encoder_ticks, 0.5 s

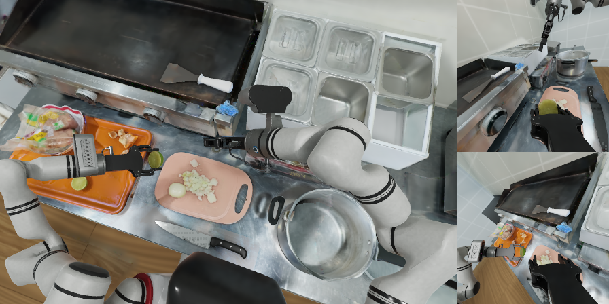R joints 93 80 -106 -72 -86 -80 220, 376 116 333, 18 63 -76, 54 -70 -46, 63. L joints 1 -87 45 89 80 104 -101, 312 304 202, 51 -68 -53, -86 -46 -24, 51. Camera 146 20 901, 34 11 -93, 31 -95 0
3103,2958,838,1233,1064,1133,4549,63,2058,1061,2560,3057,2960,3229,897,51

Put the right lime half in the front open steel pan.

3103,2958,838,1233,1064,1133,4549,63,1930,987,2573,3079,2905,3173,920,45
